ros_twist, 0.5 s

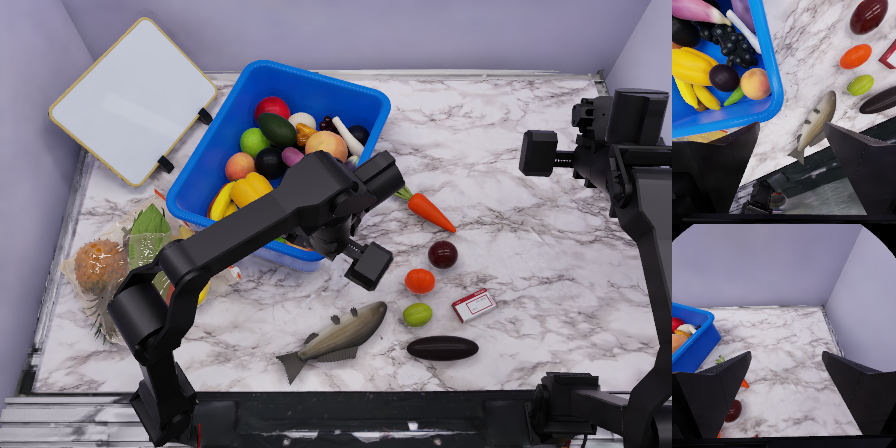R 354 -314 281, 77 -3 -63, -4 -100 0, 86. L 218 52 169, 13 2 -99, -53 -84 -8, 74. Camera -165 41 948, 49 0 -87, 1 -100 0

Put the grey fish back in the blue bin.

right_twist: {linear: {x: 0.000, y: 0.000, z: 0.000}, angular: {x: 0.00, y: 0.00, z: 0.00}}
right_gripper: {position: 0.086}
left_twist: {linear: {x: -0.114, y: -0.089, z: -0.165}, angular: {x: 0.06, y: 0.20, z: -0.72}}
left_gripper: {position: 0.075}
